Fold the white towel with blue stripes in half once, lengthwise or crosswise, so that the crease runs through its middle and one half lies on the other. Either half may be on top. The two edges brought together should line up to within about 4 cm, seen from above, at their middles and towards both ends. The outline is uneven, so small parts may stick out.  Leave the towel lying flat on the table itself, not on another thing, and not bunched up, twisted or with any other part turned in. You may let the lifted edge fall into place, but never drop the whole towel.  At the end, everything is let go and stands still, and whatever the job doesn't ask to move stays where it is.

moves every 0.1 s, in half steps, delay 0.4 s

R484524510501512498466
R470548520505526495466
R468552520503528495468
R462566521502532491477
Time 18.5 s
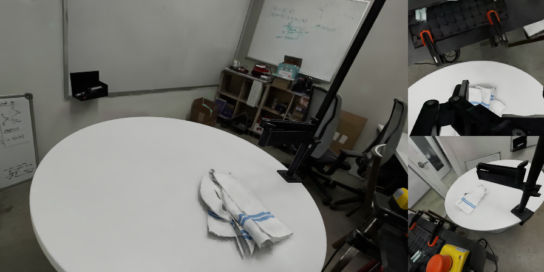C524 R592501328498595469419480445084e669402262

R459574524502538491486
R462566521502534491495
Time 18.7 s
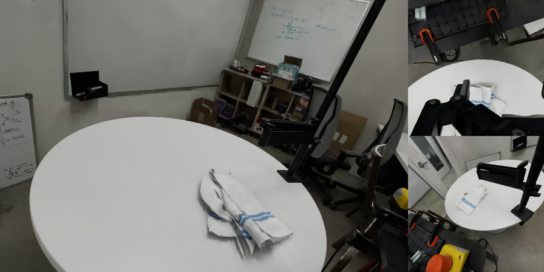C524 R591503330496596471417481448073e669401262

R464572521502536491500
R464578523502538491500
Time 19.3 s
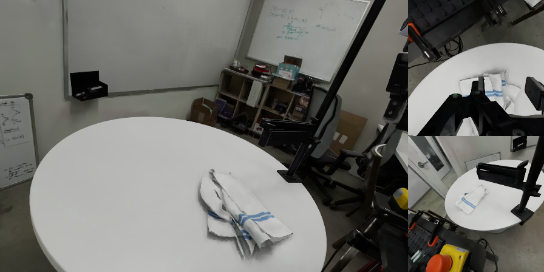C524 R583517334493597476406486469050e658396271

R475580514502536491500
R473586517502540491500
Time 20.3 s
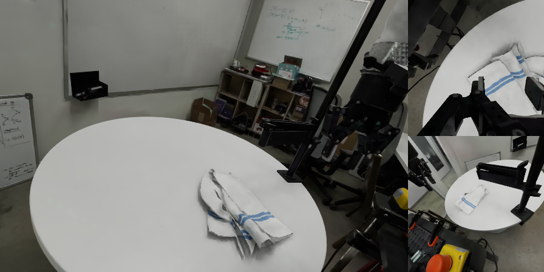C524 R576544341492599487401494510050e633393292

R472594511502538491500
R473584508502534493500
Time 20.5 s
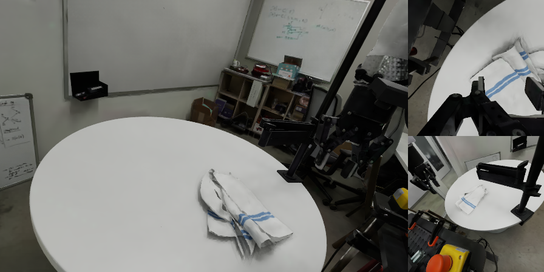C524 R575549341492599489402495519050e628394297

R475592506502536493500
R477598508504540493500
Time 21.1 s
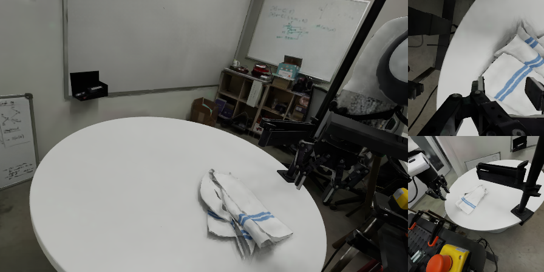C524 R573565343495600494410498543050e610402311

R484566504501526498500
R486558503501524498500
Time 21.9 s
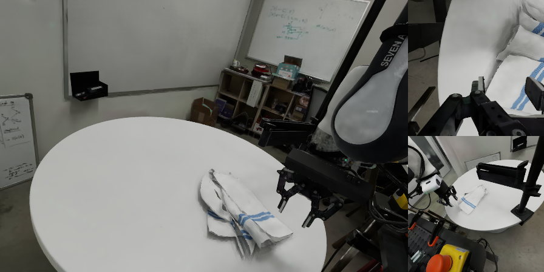C524 R571584344499600498423500564050e594417323

R490530502502514500500
R490528502502514500500
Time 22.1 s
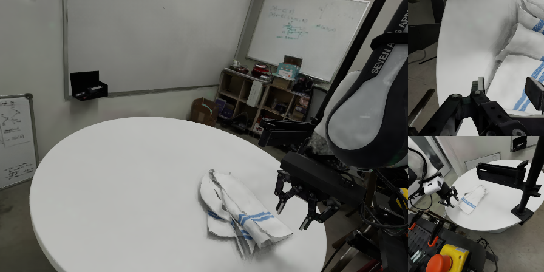C524 R571585344499600499425500566050e592419324

R490522502502510500500
R490516500500508500500
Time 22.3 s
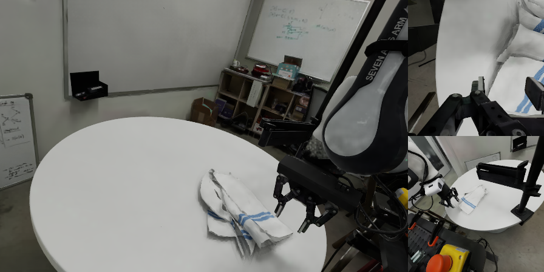C524 R571587343500600499426500567050e591420325

R490510500500506500500
R490508500500506500500
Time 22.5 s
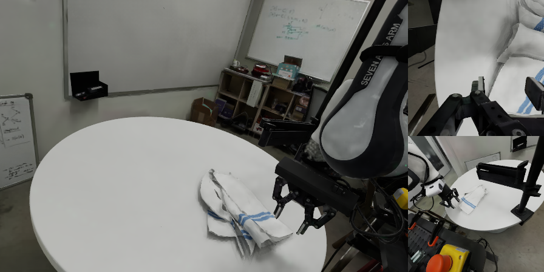C524 R571589344500600500428500569050e590422326

R492506500
R492506500
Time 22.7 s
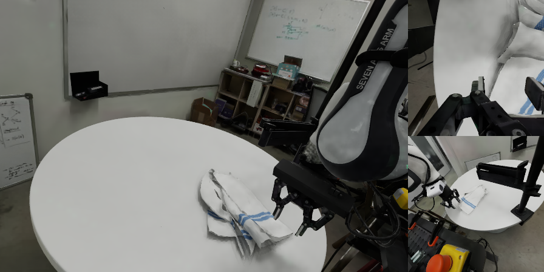C524 R571590344500600500429500570050e589423326

R493506498
R495506497
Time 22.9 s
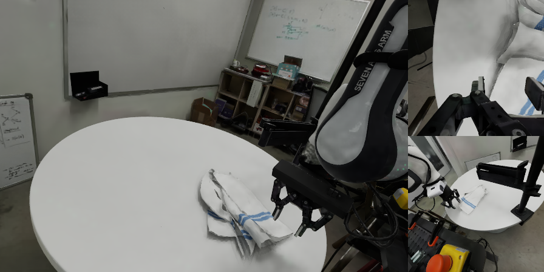C524 R571590344500600500429500570050e589423326

R498504499
hold
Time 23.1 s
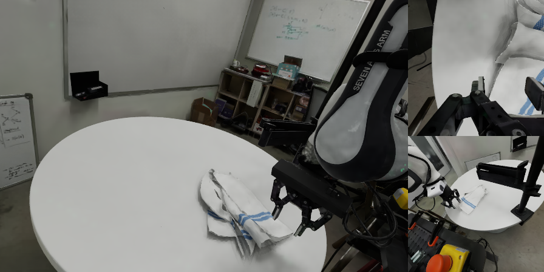C524 R571590344500600500430500571050e589423326

hold
hold
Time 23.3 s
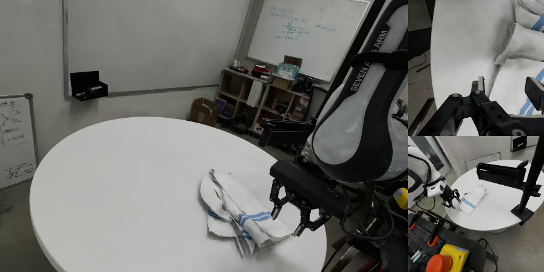C524 R570591344500600500430500572050e588424326

hold
R500504498
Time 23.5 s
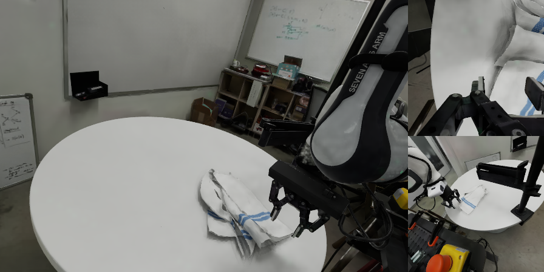C524 R570591344500600500430500572050e588424326

R497508497
R497512495
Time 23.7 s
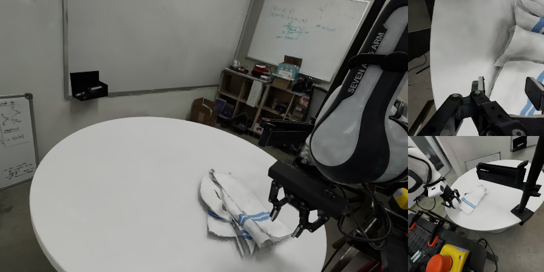C524 R570591344500600500430500572050e588424326

R494516493
R494518491
R494518493
R495520497
R496520499
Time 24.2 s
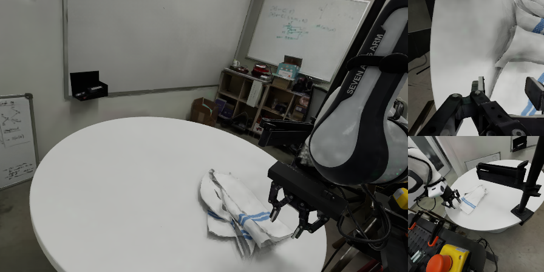C524 R570592343500600499430501572050e588425326

R496518501
R497518503
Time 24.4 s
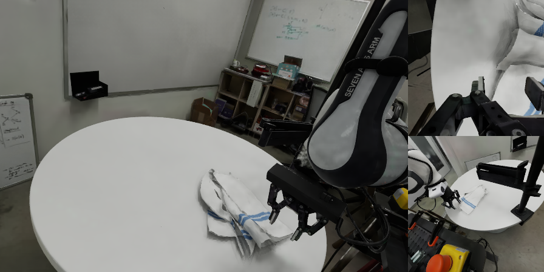C524 R569593342501600499430501572050e587426327

R497520505
R497516505
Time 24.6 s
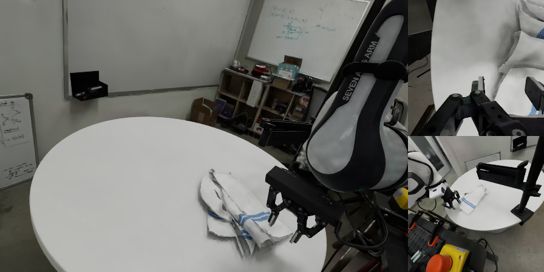C524 R569594342501600499430501572050e586427327

R499518504
R499520502
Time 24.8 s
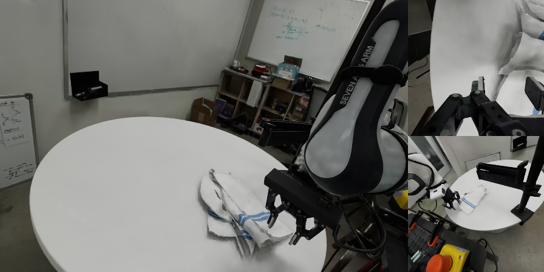C524 R569595342501600499430501572050e586429328

R499518504
R499520504
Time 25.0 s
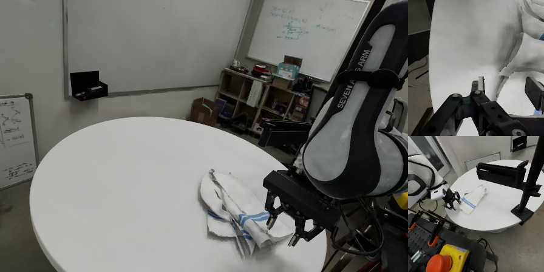C524 R569597342501600499430501572050e585430328

R497522505
R498522507
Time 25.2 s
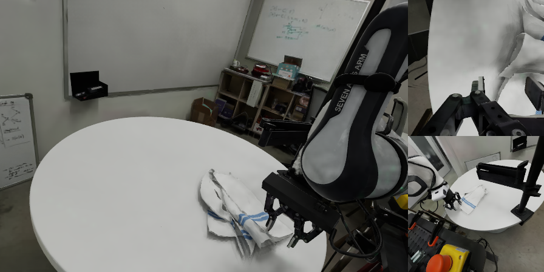C524 R569598342501600499430501572050e585431329

R499526506
R500500500500500500500
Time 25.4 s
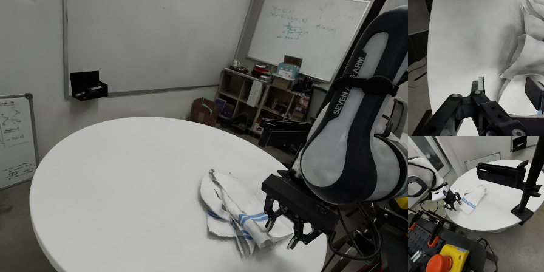C524 R569598342501600500431501572050e584432330

R500500500
hold
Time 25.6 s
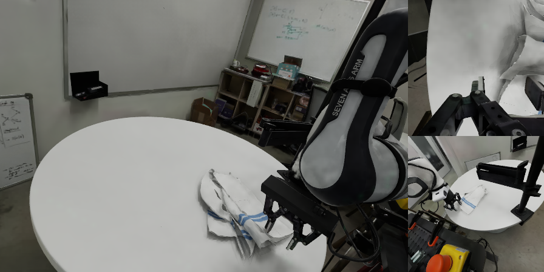C524 R569599342501600500431501572050e584432330

hold
hold
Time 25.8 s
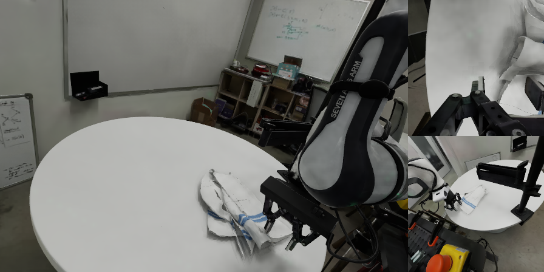C524 R569600342501600500431501572050e584433330

hold
R500492500500500500460
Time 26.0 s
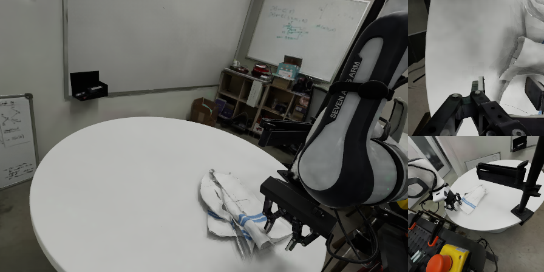C524 R569600342501600500431501572050e584433330

R500484500500500500460
R502484500500500500460
R505488497500500498461
R511492493498498499470
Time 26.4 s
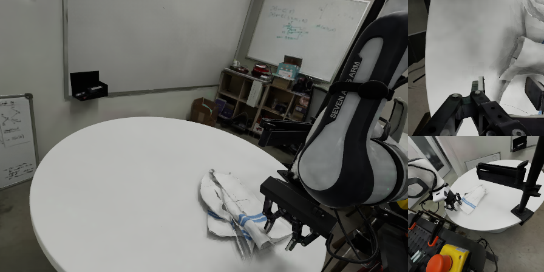C524 R569600342501600500431501572048e584433330

R510492491498498499478
R508492498500500498487
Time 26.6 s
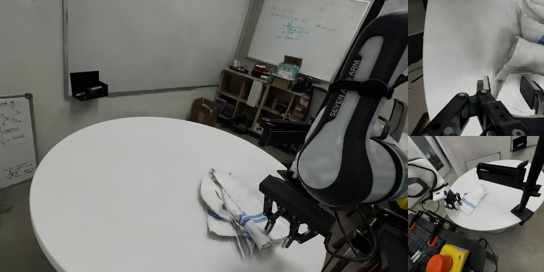C524 R568599342500600500431500572030e584432330

R504492499500500500490
R504492499500500500490
